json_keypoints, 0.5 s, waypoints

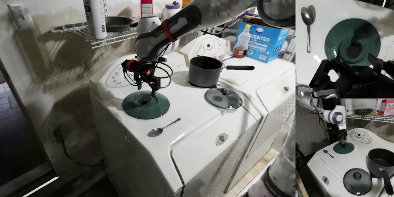R 609 94 76, -1 2 -100, 98 22 -1, 88. Camera 10 526 567, 66 -48 -58, -59 -81 1
{"arm": {"points": [610.5, 91.1, 195.6, 556.6, 82.0, 76.0, 661.7, 105.6, 75.3]}}

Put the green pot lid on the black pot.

{"arm": {"points": [617.2, 94.4, 195.5, 564.9, 83.3, 75.3, 670.8, 104.5, 75.8]}}
